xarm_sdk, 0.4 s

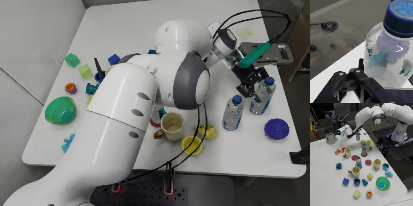R 514 -467 115, -60 -59 -54, -70 71 0, 64. Camera 16 -196 856, 53 18 -83, 8 -98 -17
arm.set_servo_cartesian([513.9, -466.9, 114.9, -179.7, -57.1, -135.5])
arm.set_gripper_position(619)

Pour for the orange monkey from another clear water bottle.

arm.set_servo_cartesian([515.6, -464.4, 131.3, -179.7, -56.9, -135.6])
arm.set_gripper_position(235)
